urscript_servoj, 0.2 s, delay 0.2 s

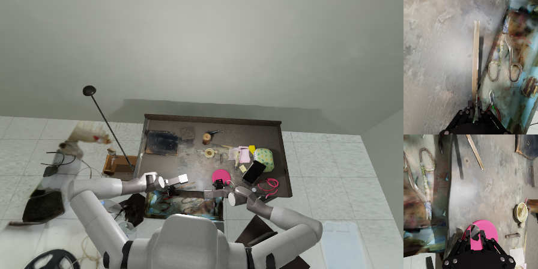R joints 51 63 -93 -118 4 33 15, 366 -127 52, 45 37 -81, 87 5 50, 19. L joints -87 48 128 -113 -69 37 0, 325 132 27, 10 -29 -95, -95 -33 0, 9. Camera 56 -24 1249, 48 0 -88, 5 -100 2
servoj([0.8838, 1.0986, -1.6177, -2.0547, 0.0628, 0.5687, 0.2650]) # right
rq_move(186) # right
servoj([-1.5224, 0.8408, 2.2278, -1.9687, -1.2032, 0.6538, -0.0036]) # left
rq_move(223) # left

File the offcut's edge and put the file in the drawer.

servoj([0.6675, 1.1489, -1.5348, -2.1166, 0.1659, 0.5205, -0.0225]) # right
rq_move(255) # right
servoj([-1.4656, 0.9436, 2.2567, -2.0722, -1.0970, 0.5631, 0.0304]) # left
rq_move(255) # left
